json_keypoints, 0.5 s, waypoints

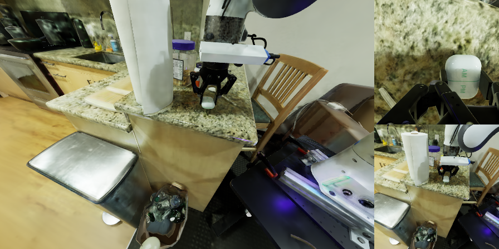R 374 333 33, 1 0 -100, 45 89 1, 45. Camera 96 574 240, 64 -38 -66, -46 -88 6
{"arm": {"points": [372.6, 332.7, 153.2, 359.4, 304.0, 33.0, 388.8, 361.8, 33.5]}}

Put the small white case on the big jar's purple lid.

{"arm": {"points": [447.1, 308.1, 314.2, 441.0, 297.5, 194.1, 452.3, 319.6, 194.2]}}
